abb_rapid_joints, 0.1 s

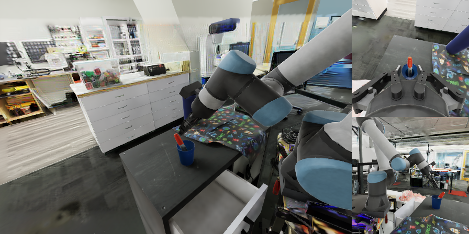R joints -190 -105 152 -173 -89 -1, 399 71 168, 58 -8 -81, -15 -99 0, 49. Camera 185 485 448, 47 -77 -44, -87 -48 -9
MoveAbsJ [-189.6,-105.2,152.3,-172.9,-89.4,-1.0], vmax, fine, tool0;
g_MoveTo 49.0;

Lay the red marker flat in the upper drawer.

MoveAbsJ [-189.6,-104.5,152.3,-173.6,-89.4,-1.0], vmax, fine, tool0;
g_MoveTo 49.2;
